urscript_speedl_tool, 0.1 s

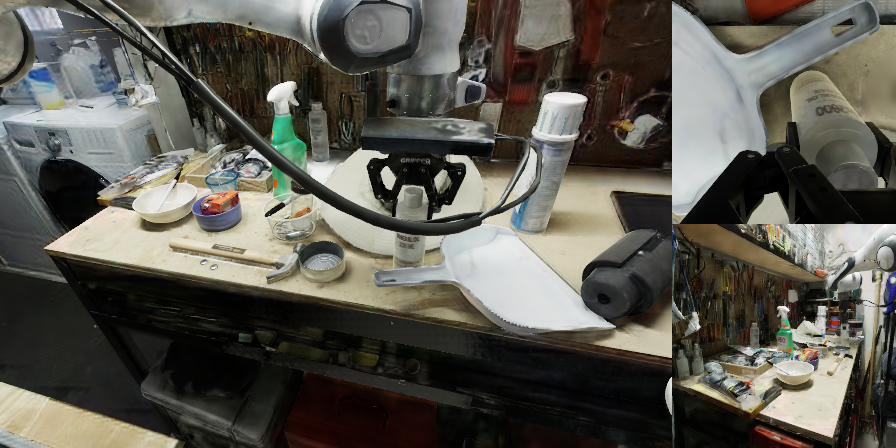R 101 305 454, -1 100 -4, -96 1 29, 50. Camera 431, -3 56 83, 100 6 0

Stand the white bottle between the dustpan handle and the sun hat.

speedl(in_tool([0.000, 0.000, 0.000, 0.00, 0.00, 0.00]), a=5)
rq_move(225)
